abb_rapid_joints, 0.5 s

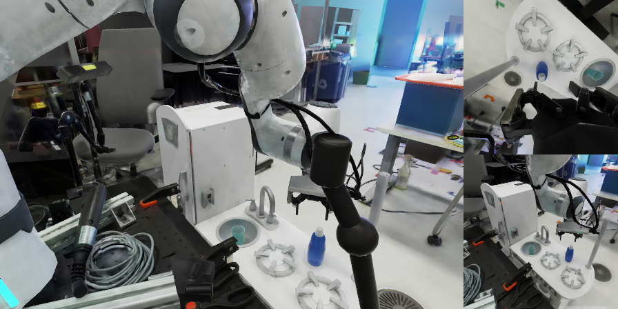R joints -20 63 17 -87 -28 152 -25, 693 -49 174, 9 3 -100, -59 81 -3, 79. Camera 126 -460 677, 51 75 -42, 83 -56 0
MoveAbsJ [-20.4,63.4,16.5,-87.0,-27.6,151.7,-25.3], vmax, fine, tool0;
g_MoveTo 79.4;

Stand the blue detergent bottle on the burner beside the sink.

MoveAbsJ [-21.5,70.8,17.5,-76.5,-25.5,147.9,-27.0], vmax, fine, tool0;
g_MoveTo 79.1;
